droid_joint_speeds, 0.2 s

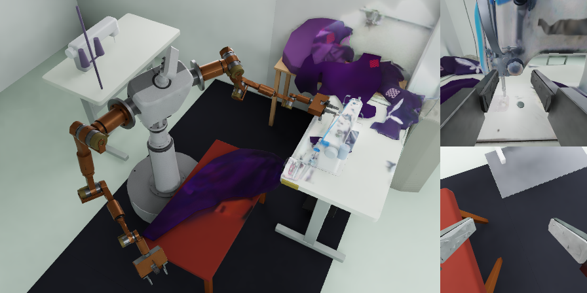R joints 117 -87 -69 -78 11 51 -7, 630 -443 -186, 53 -2 -85, -2 -100 1, 84. L joints 79 77 -134 -73 18 -18 -41, 566 937 121, 93 36 0, 36 -93 -2, 36. Base. Head 50 49. Camera 1435 -684 1763, -50 41 -76, 63 78 0

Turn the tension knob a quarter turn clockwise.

[0.00, 0.00, 0.00, 0.00, 0.00, 0.00, 0.00, 0.00, -0.11, -0.10, 0.03, 0.13, 0.00, 0.01, 0.00, 0.57, 0.000, 0.000, 0.00, 0.00, 0.00]
